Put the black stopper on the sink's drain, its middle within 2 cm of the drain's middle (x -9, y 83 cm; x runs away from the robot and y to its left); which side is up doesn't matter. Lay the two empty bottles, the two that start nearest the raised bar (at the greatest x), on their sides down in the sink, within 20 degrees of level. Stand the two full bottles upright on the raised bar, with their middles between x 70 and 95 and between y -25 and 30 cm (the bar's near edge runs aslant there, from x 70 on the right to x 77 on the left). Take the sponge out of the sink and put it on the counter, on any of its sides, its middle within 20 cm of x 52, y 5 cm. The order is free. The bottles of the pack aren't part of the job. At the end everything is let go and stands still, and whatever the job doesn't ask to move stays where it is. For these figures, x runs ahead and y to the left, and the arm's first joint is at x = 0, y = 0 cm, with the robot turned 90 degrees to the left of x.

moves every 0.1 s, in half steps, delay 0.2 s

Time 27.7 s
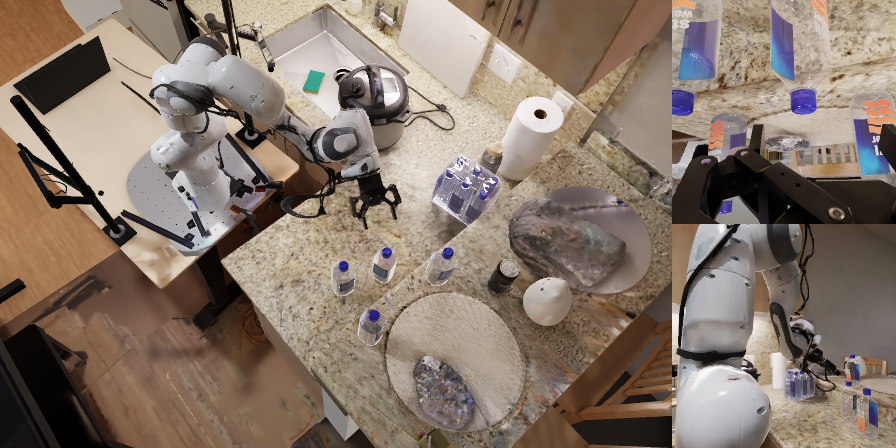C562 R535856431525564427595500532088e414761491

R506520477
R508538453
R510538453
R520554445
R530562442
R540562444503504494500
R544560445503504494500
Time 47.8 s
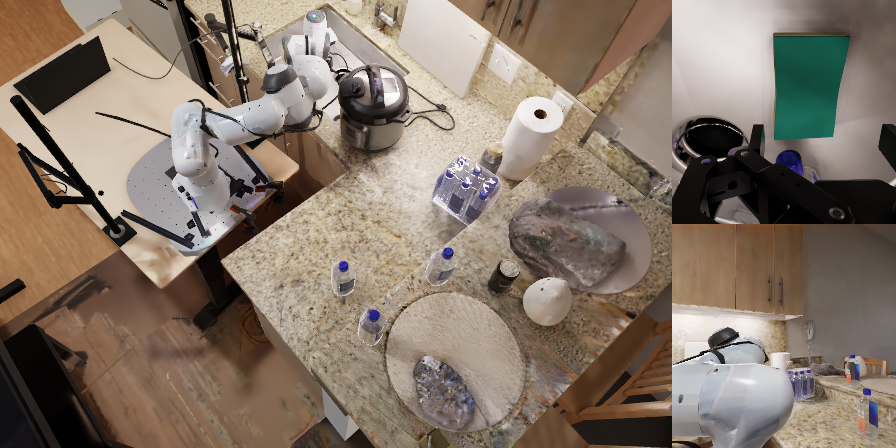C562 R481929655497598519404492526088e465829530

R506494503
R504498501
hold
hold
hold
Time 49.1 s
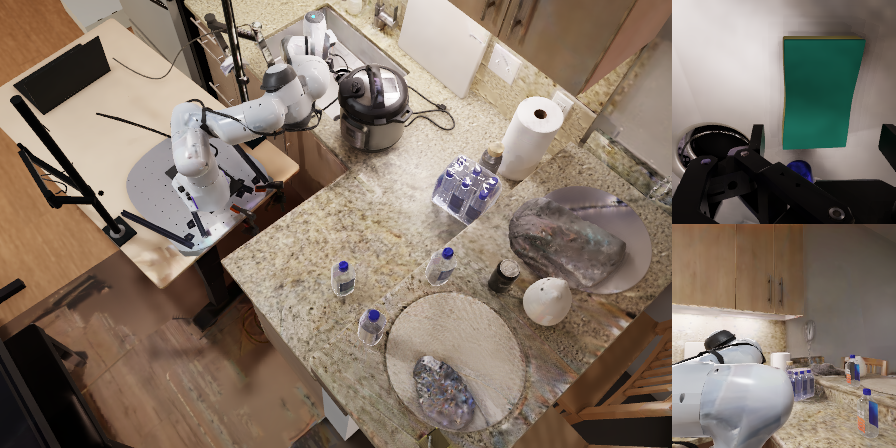C562 R482935655500599515404496527088e464832533

R500558526508498503500
R502542525508498503500
R503526521508498503500e491516515
R503514519508496501500e494508509
R500508514508496503500
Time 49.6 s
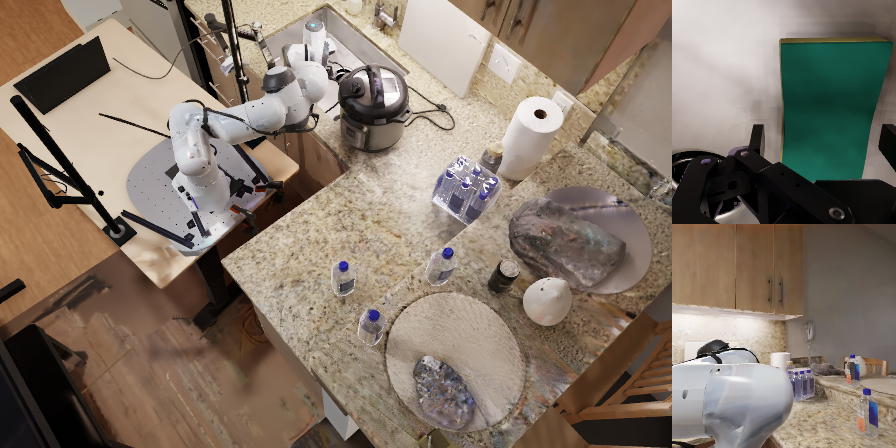C562 R482947657500599515404495529088e462839538

R496502511506496503500
R496500510506496503460
R496500510505496505460
R497502506506496503460
R497502504504496503460
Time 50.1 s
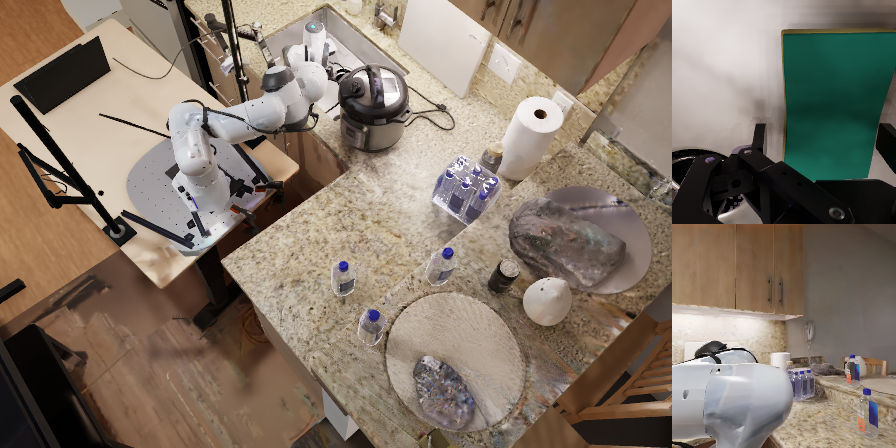C562 R482948659500599516404495529079e462840539

R498502502502498502460
R496504497500498502460
R496504497500500500460
R496504497500500500460
R496504497
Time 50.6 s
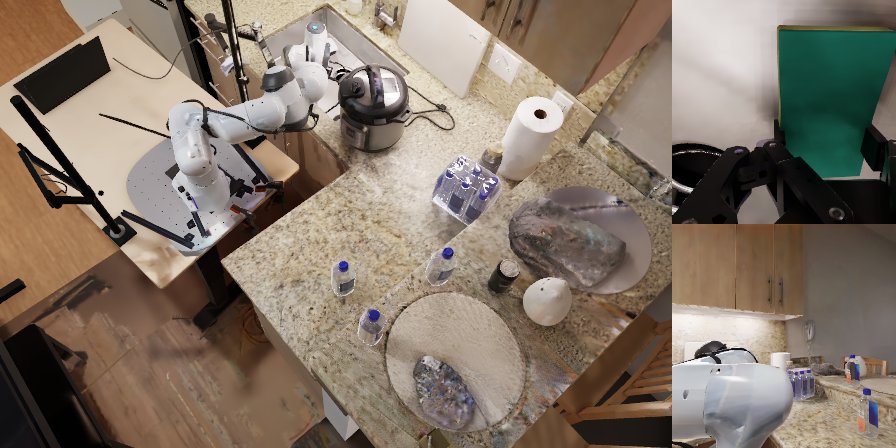C562 R482947660498598518404494527059e462839539

R496504497
R496504497
R496504497
R496488497
R496470497
R496448497
R496426497
R497430495
R496446487
R495466479
R494480477
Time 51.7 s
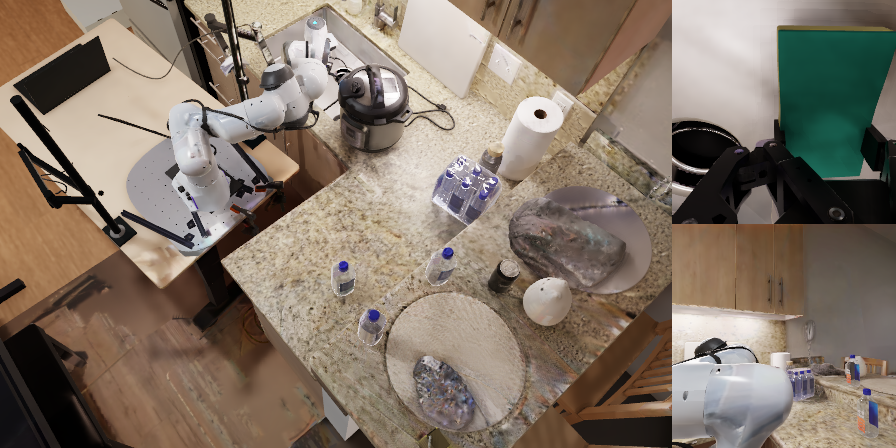C562 R483941662499598520404494527059e462837539

R494484477494500501490
R494484479
R495482483
R498484489
R499490494
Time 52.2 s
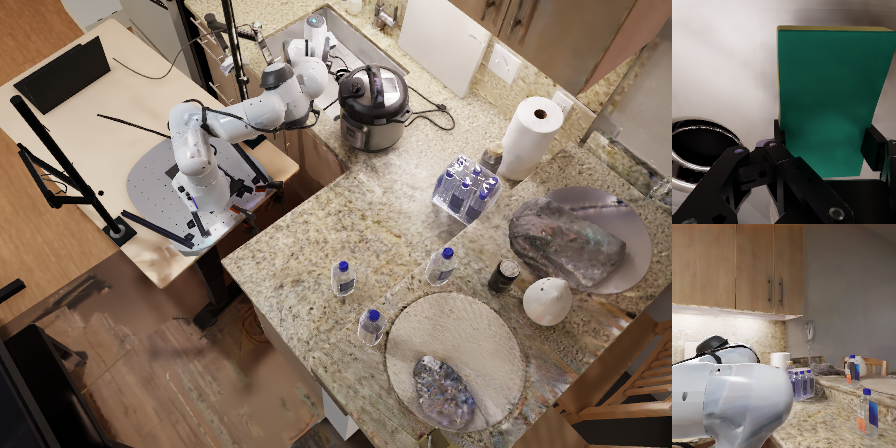C562 R482940660498598519404493526059e462835538

hold
hold
R502504502
R502504502
R504504503
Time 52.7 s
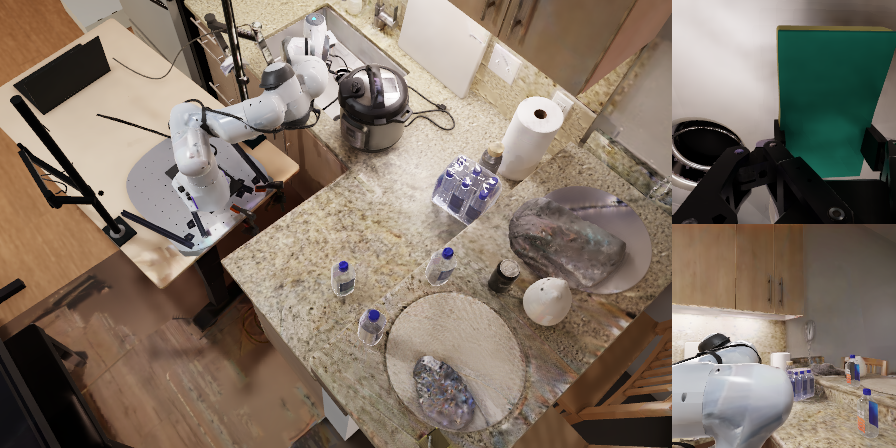C562 R481938659498598517404494526059e463834537

R504504503
R504504503
R504502503
R504502503
R504502503
R502502502
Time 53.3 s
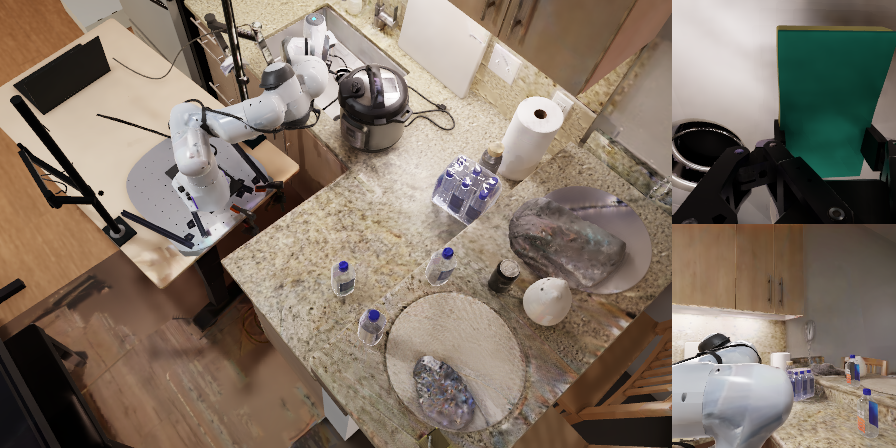C562 R482938659498598517404494527059e463834537

R502502502
R501502504
R501502504
R501502504
R501502504
R504490487494506509490
R509476471489510518490
R509450447482518533490
R509424433478524543490
R505402424475530549490
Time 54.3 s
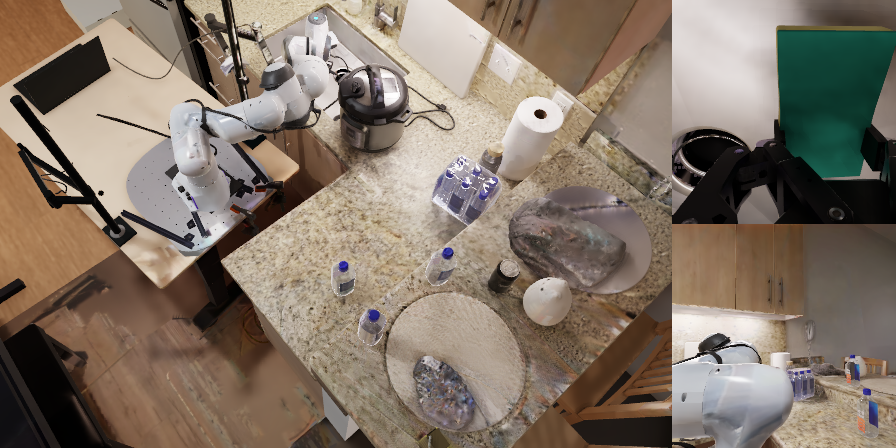C562 R483937656496599514405492531059e463833536

R502390419473532550490
R493378420471536550490
R487372423468540547490
R481362422464542545490
R477356419460544542490
